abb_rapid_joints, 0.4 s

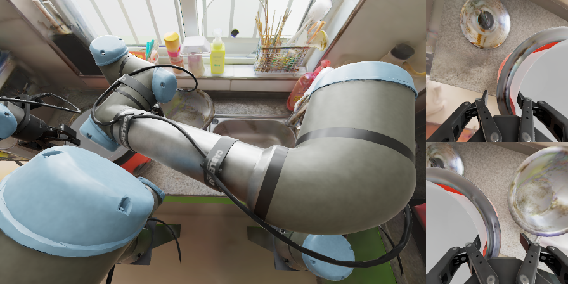R joints -25 -117 -77 -73 95 45, 393 265 362, -4 8 -100, 34 -93 -9, 87. L joints -31 -73 -121 -79 87 39, 300 525 370, 3 -9 -100, 34 -94 10, 67. Camera 69 -6 917, 43 2 -90, 3 -100 -1
T_ROB_R: MoveAbsJ [-25.3,-116.9,-76.8,-73.3,95.4,44.5], vmax, fine, tool0;
T_ROB_R: g_MoveTo 87.0;
T_ROB_L: MoveAbsJ [-30.8,-73.2,-121.4,-79.4,87.5,39.5], vmax, fine, tool0;
T_ROB_L: g_MoveTo 66.9;

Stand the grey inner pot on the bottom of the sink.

T_ROB_R: MoveAbsJ [-25.6,-115.9,-74.3,-76.7,95.1,44.6], vmax, fine, tool0;
T_ROB_R: g_MoveTo 86.7;
T_ROB_L: MoveAbsJ [-30.8,-72.2,-118.2,-83.1,87.8,39.1], vmax, fine, tool0;
T_ROB_L: g_MoveTo 58.4;
